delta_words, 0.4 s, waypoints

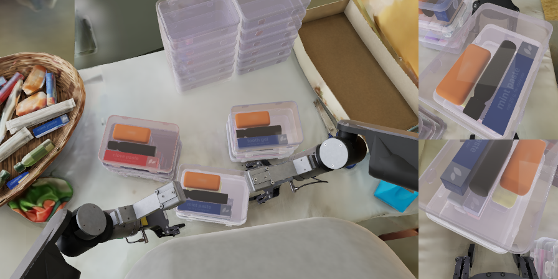R 99 861 188, -59 80 -8, -28 -11 95, 56. L -83 866 120, 54 81 21, 37 0 -93, 56. Camera 897, 0 94 33, 100 0 0

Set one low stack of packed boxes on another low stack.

R left 16 down 6 near 6 tipleft 1 close 4 L right 13 down 1 away 2 tipright 1 close 5
